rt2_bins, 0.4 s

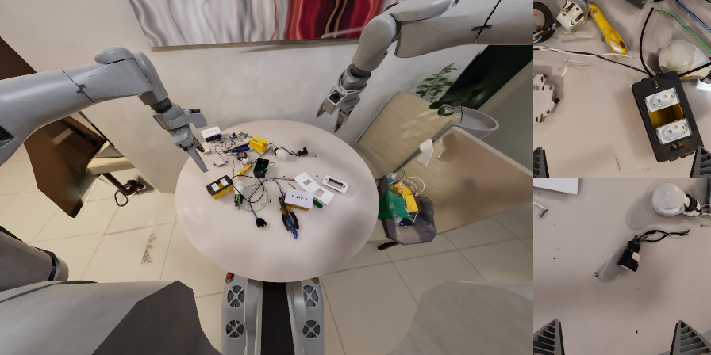R 652 -242 268, 41 -1 -91, 67 68 29, 93. L 518 302 173, 6 -16 -98, -94 -35 0, 119. Base. Head 0 51. Camera 47 25 625, 63 0 -77, 0 -100 -1

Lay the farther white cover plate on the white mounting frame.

0 145 182 109 104 118 222 55 128 128 128 128 128 128 3 128 128 128 128 128
